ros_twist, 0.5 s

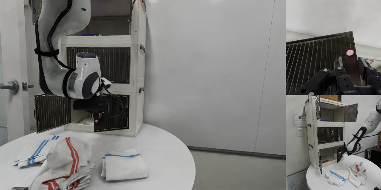R 715 -6 146, 55 15 -82, -26 97 0, 29. Camera 47 -354 347, 98 16 -12, 16 -99 3

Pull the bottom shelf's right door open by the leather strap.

twist: {linear: {x: -0.048, y: 0.036, z: 0.124}, angular: {x: -0.01, y: 0.01, z: -0.36}}
gripper: {position: 0.027}
